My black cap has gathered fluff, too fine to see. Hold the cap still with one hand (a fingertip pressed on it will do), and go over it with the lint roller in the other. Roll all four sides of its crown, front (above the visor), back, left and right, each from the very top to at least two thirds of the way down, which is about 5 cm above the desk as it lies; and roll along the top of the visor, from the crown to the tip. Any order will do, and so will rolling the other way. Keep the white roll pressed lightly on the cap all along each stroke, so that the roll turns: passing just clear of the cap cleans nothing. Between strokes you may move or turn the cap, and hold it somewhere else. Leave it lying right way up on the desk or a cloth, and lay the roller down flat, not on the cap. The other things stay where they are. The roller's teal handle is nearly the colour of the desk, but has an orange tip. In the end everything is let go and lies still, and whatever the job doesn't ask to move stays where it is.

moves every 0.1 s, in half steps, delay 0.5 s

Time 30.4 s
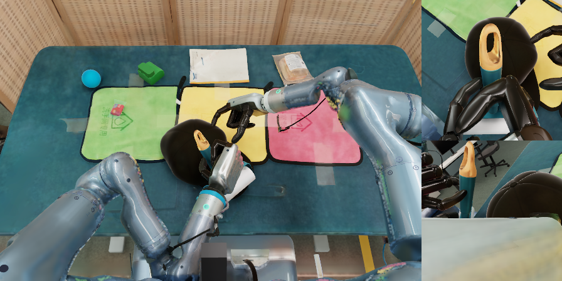C559 R508675363431527433449547572096e563588319 L498669343463580547578500562025e457619308

R554488525513496490500 L498454540516500510500
R560504519511496489500 L497462531513500507500
R555510518514496486500 L486462528506498503500
R557520514515494481500 L479460527501498499500
R551520514514496483500 L478460526e465476519
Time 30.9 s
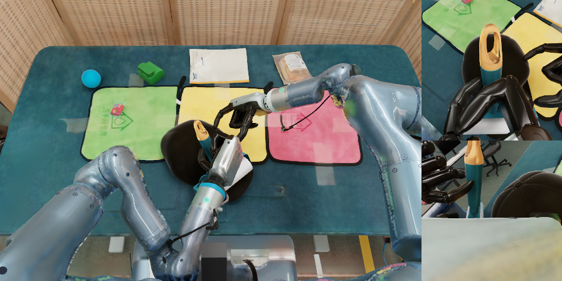C559 R511671363432529432449548571096e565585319 L497662349458573554578499562025e457616310

R537532508515494481500 L472466531494498492500e446468520
R527546501517492477500 L462470539487496487500
R509530503513496484500 L468476533491498492500
R501530504513498487500 L461490531487498490500
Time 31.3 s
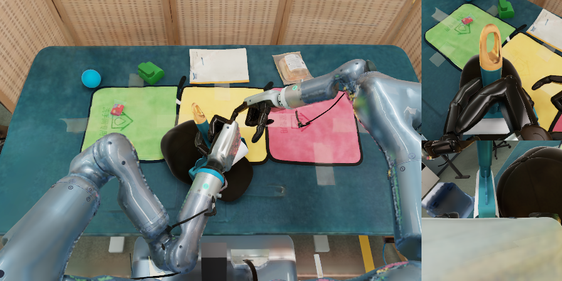C559 R523675364439541432451548572096e567583318 L495655355456569558578498562025e455611313

R501544501518494484500 L449498537480498486500
R496530501511498491500 L456496530487498490500
R493524501 L459502530487500490500
R496530501 L454510536481500485500
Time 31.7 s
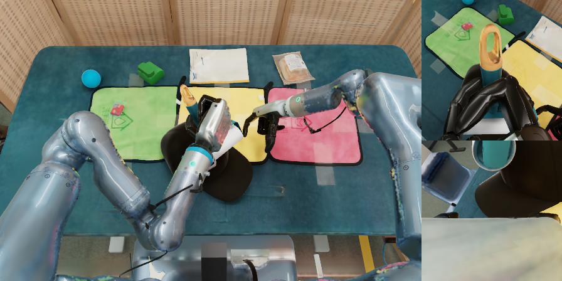C559 R532686361453557432454550574096e568582318 L489647362459574554577496563025e443601318

R493522499501504501500 L455502532489496492500
R497502483507494499500 L458508529486498492500
R501494462513484496500 L454514536481500485500
R500494469506494500500 L454506533490498493500
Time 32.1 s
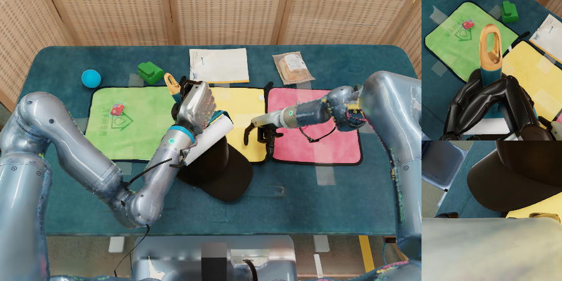C559 R533694360461565435455548575096e568583318 L482646368466582546577496564025e432593319

R495494468506494500500 L475510512484502490500
R495494453513484496500 L487514499476506479500
R488494444511484497500 L483506503484502487500
R487492456511486497500 L490502502
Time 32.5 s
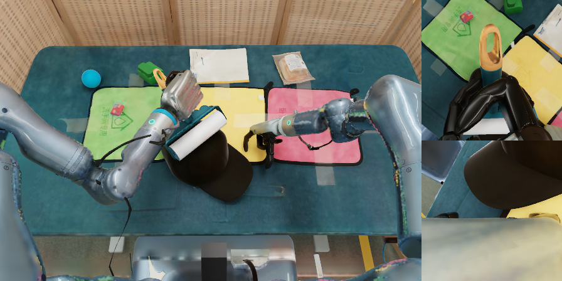C559 R533698355467569435451546574096e573585317 L474648374474589537576496564025e420584316

R480494461513484496500
R471496455513482493500
R463496458513482493500
R459496465514482494500
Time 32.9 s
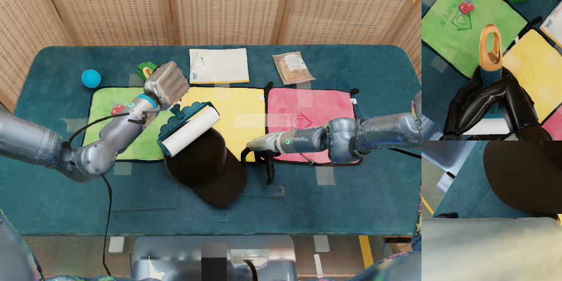C559 R532699343477573436443544570096e586587311 L469649377484595526577496564025e412577312

R453498471513480496500
R449498475511480494500
R442498482513480493500
R436496485514478494500
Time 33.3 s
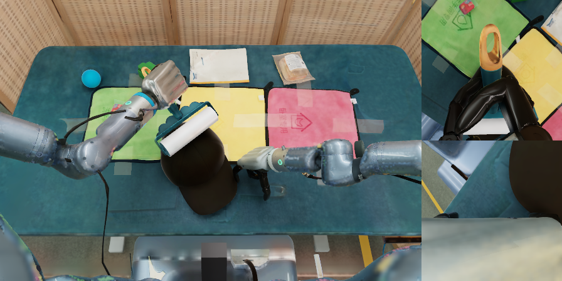C559 R526699330491580440434541563096e595597304 L469649377484596525577496563025e410576311

R433496494513478496500
R434496499511480494500
R432496509513480493500
R429496515513480493500
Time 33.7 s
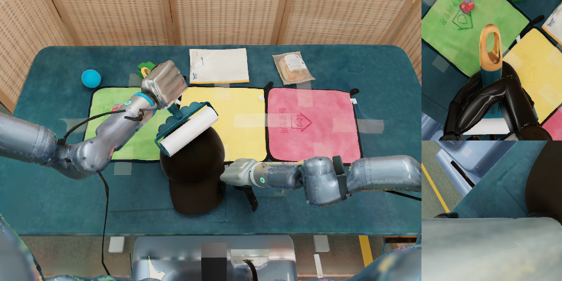C559 R515699323504585447427539556096e590604305 L468650377484596524577497564025e410576311

R482480507501496501500
R534462494489512509500e555480487
R564458498486520509500
R561458512485524510500
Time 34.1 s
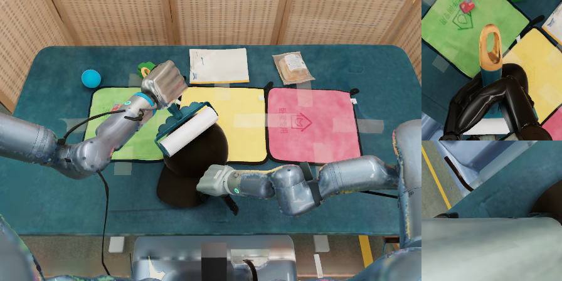C559 R502699321517589457420538546096e582607309 L468650377484596524577497564025e410576311

R560460525482524513500
R547468529487520510500
R548470531487520510500
R553464532482522513500
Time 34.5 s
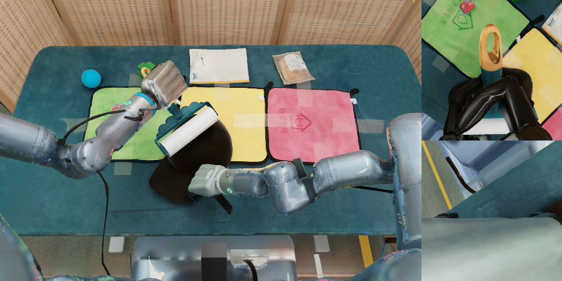C559 R502694320515588454418537545096e581605310 L468650377484596524577497564025e410576311

R550470535486520509500
R543468539487522510500
R546462542483524514500
R536470541489518509500
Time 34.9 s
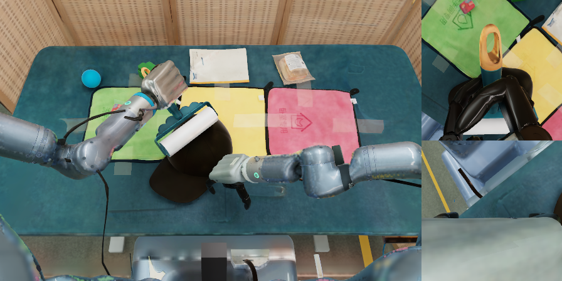C559 R513686322500582442422536551096e593593306 L468650377484596524577497564025e410576311

R513470555490518510500
R505472564485524516500
R513470580486524514500
R506474571483520517500
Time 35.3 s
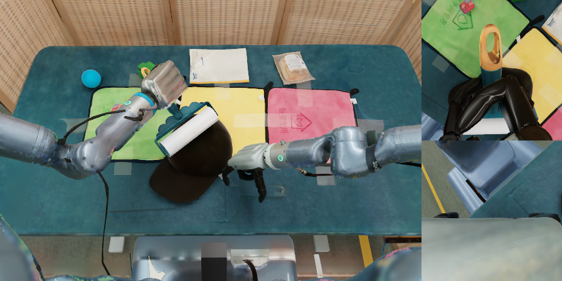C559 R524682327485572433427538557096e593578307 L468650377484596524577497564026e410576311

R506476568483518517500
R506476565482520516500
R486472562482520516500
R465470561482520516500
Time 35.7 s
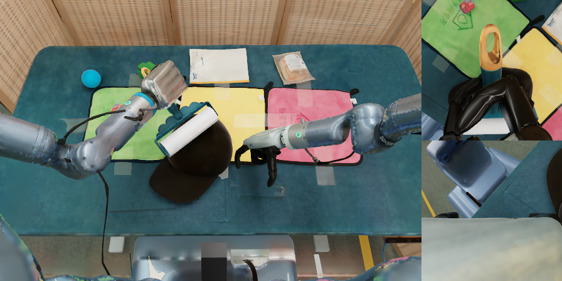C559 R528677338466561429435539565096e581568312 L468650377484596524577497564026e410576311

R471478538490512510500
R468484527496506507500
R459480530494510509500
R455478532496510507500
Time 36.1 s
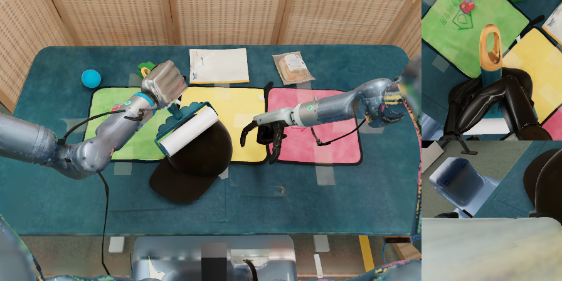C559 R529673350449547428441542569096e575572315 L468650377484596524577497564026e410576311

R463480529496508507500
R479484521500504506500
R482486516499504504500
R479484519499506504500
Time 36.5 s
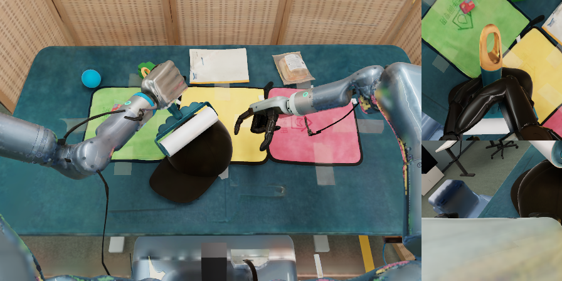C559 R522670357439536429446546570096e571577317 L468650377484596524577497564026e410576311

R478484520500504506500
R482484519500504506500
R483484517500504503500
R483484517500504503500
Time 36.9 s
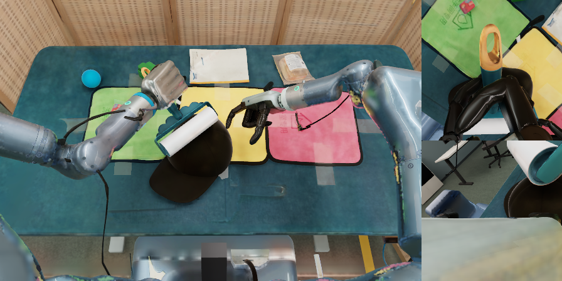C559 R518669359435531431448547571096e568579318 L468650377484596524577497564026e410576311

R482484519501504504500
R485488516
R489488514
R492486511
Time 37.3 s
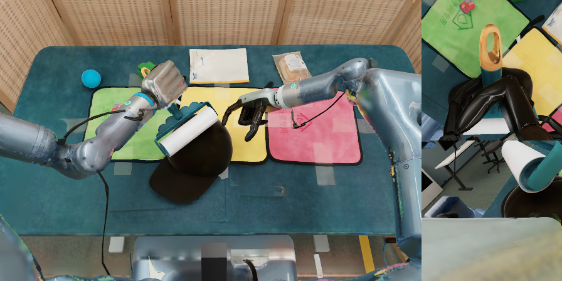C559 R515668361433529432448548571096e566580318 L468650377484596524577497564026e410576311

R493486510
R492486511
R493486513
R496488510
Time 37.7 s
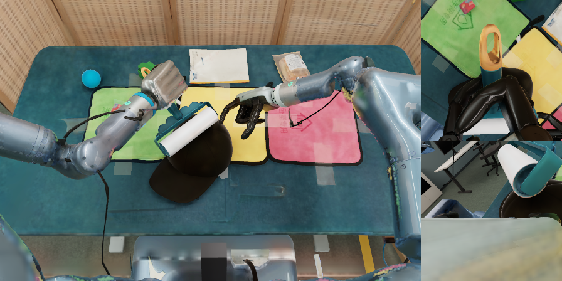C559 R514667362432528433449548571096e565580319 L468650377484596524577497564026e410576311

R499494507
R499496504
hold
hold
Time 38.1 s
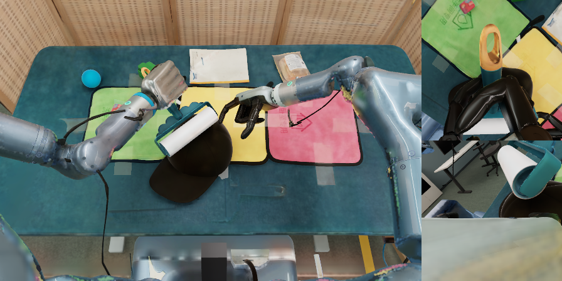C559 R513667362431528433449548572096e565580319 L468650377484596524577497564026e410576311

hold
R486500506 L494502503
R473500513 L487502504500498500500
R479516504 L483502506
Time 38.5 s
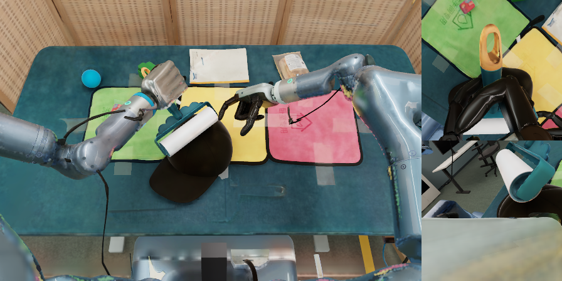C559 R513666364431528433449547572096e565580319 L468650377484596524577497564026e410576311

R491532494 L483502506501496501500
R499532493 L483502506
R500526497 L483502506
R500520500 L489512503
R501516499 L494522503
R501514499 L500530500
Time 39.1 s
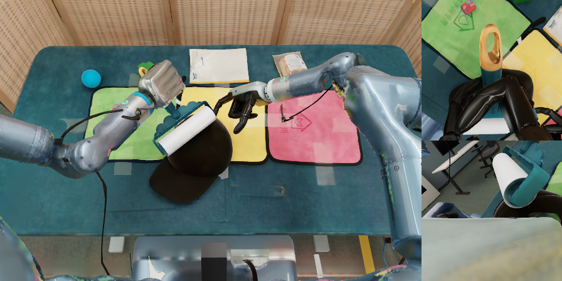C559 R509667365431527433449546572096e563582319 L466650378484596524576496564026e409576310

R501512499 L500528500
R501510499 L499524499501498501500
R503508500 L499520499504498504500
R503506500 L517500480511500511500
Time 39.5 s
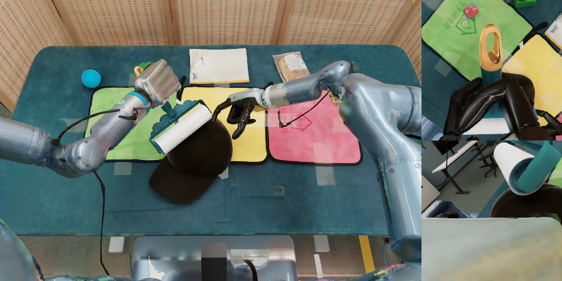C559 R508671364431527433449547572096e563586319 L464651379484596524576496565026e408577310

R501506499 L535484459517500517500
R501506499 L539490460510502510500
R501504499 L543500456509504508500
R503504497 L542496452516502515500
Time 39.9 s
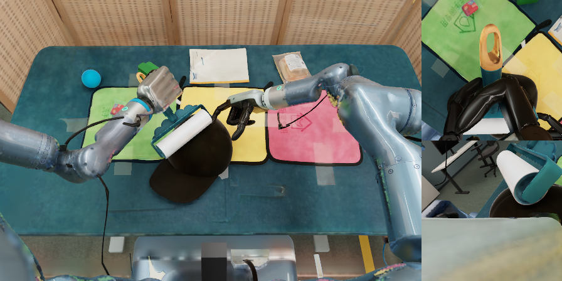C559 R508672364431528433449546572096e563587319 L464656379482595526575496566026e410583311

R503504497 L539502460509504508500
R501504499 L539512460510504510500
L542512452517502517500
L538516459509502508500
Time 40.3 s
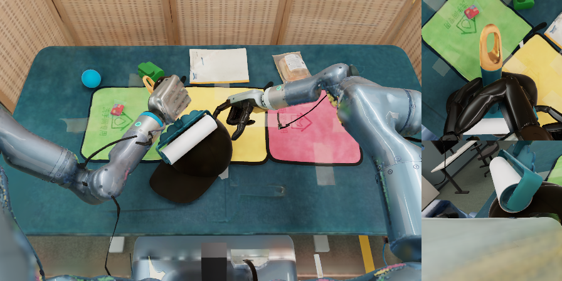C559 R508672364431528433449546573096e562587319 L469653372473589536575496566026e417590314

L536520469506502511500
L541514470513502518500
L555530461510504521500
L551536468507504521500
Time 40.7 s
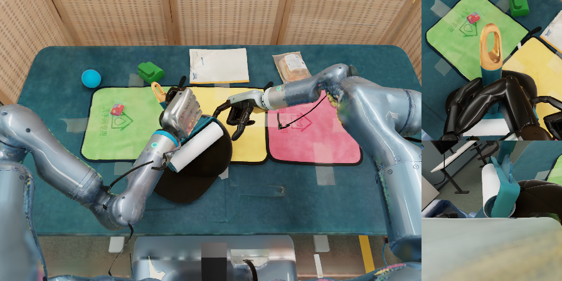C559 R508673364431528434449546573096e562587319 L477653363465582546576496565026e427601315

L541542476504502518500
L532546478504502518500
L522550483506502514500
L515554484504502510500
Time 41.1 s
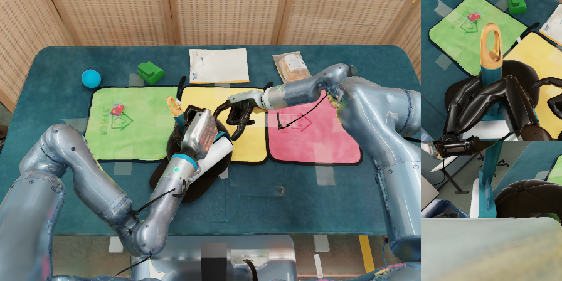C559 R508673364431528434449546573096e562587319 L484657358459576550577500564026e438611314

L508530489504502507500
L504508490
L496484501494498494500
L490472513489498486500
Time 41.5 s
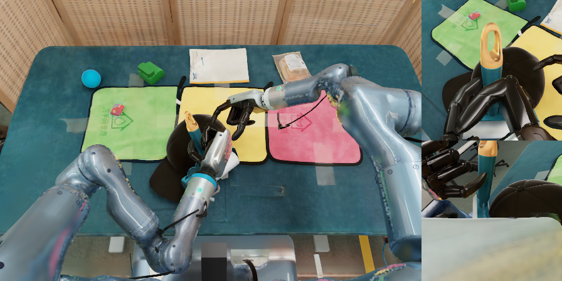C559 R508673364431528434449546573096e562588319 L491666353450569553577507563026e449619310

L485464521487498485500
L483468517486498486500e466452531
L476474519486498483500e459452527
L473476521489500483500
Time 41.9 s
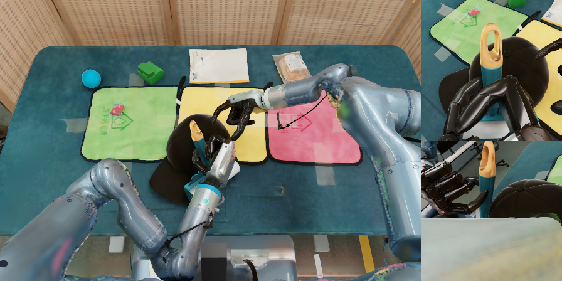C559 R508673364431528434449546573096e562588319 L493671350449567554578509562026e451622307

L468480522489500480500
L466482520489498480500
L453476519491498483500
R501504499 L442472516494498483500
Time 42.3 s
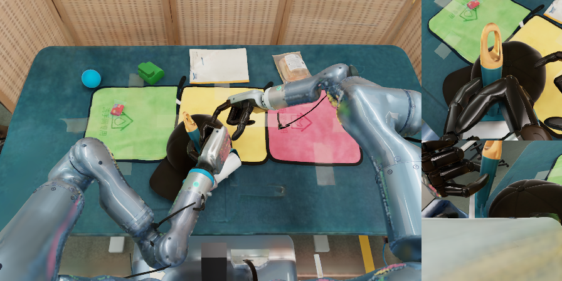C559 R508673364431528434449546573096e562588319 L490664354458579545578506563026e443613313

R501504499 L445476513497498489500
L461472526
L469464543
L478470537
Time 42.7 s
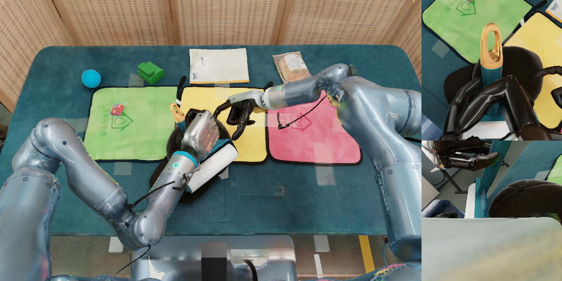C559 R508673364431528434449546573096e562588319 L484661358468587538578500563026e432605316

L483484540501498501500
L481494551501498501500
L486502543506500503500
L500518520504502504500
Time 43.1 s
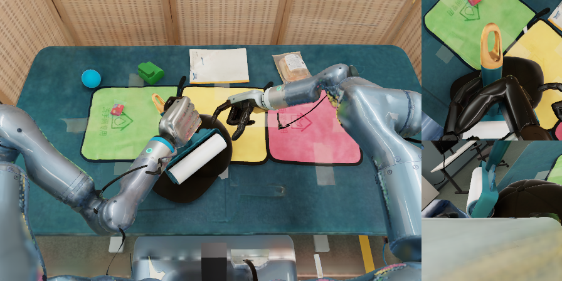C559 R508673364431528434449546573095e563588319 L474655362474590536577497564026e420596315

L485528524493500496500
R500504497 L461524543484498487500
L458512540489498492500
L456520533487496493500
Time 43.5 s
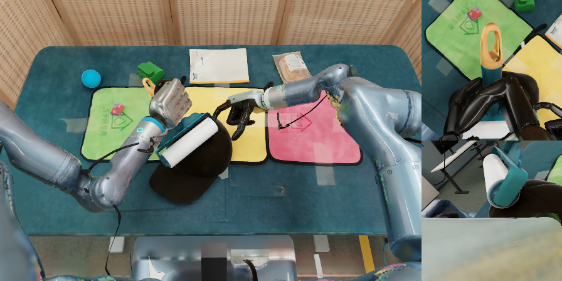C559 R508673364431528434449546573095e563588319 L469652373473589537575496566026e416588314

L456532536484494487500
L461522529491494494500
L465528522490496493500
L463542526484496485500
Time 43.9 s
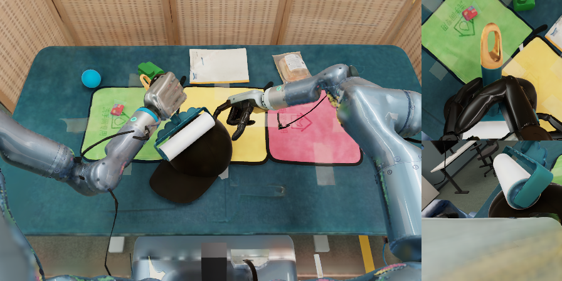C559 R508673365431528434449546573095e563588319 L465656378478592531575496566026e413586313

L459534524487494490500
L463542514484494490500
L468552513479492482500
L461564512477490480500
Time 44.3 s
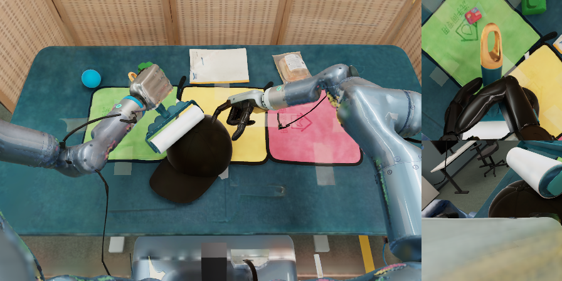C559 R508673365431528434449546573095e563588319 L458661384484596523572496569026e408584310

L465566507479492482500
L479542502487496490500e497524494
L479544502491498497500e503528497
L479556507491496494500
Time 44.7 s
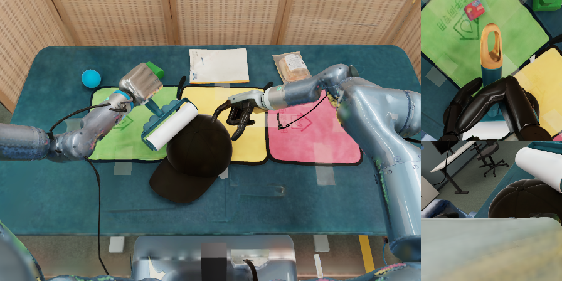C559 R508673365431528434449546573095e563588319 L449670389497600508567496574026e405588307

L483544500494496497500
L484542502
L489550509500500503500
L486564506500502508500
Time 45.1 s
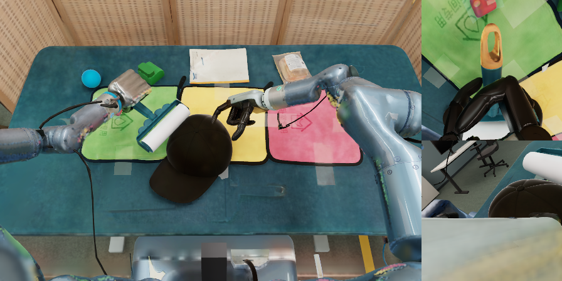C559 R508673365431528434449546573095e563588319 L444680391507600498563497578026e403594305

L494564503500502506500
L504536501
L506502508504504504500
L502492510504502507500
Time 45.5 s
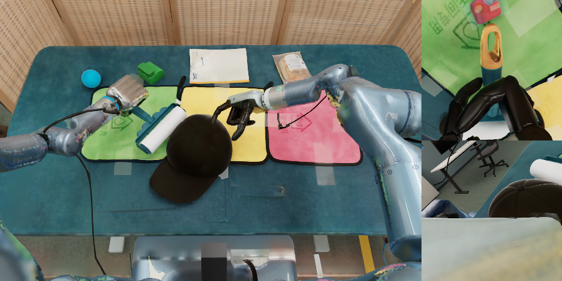C559 R508673365431528434449546573095e563588319 L440688393509599496561498579026e405602304

L500476508507502510500
L503468503507500507500
L496470501506498503500
L496476501503496503500
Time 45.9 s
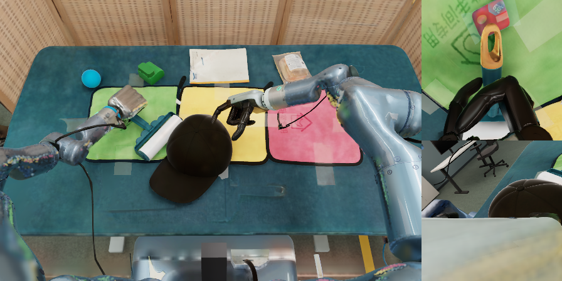C559 R508673365431528434449546573095e563588319 L438698393506600495561500580026e409609304

L497478503504498504500
L500482503503498500500
L497486503503500503500
L497488500503500503500
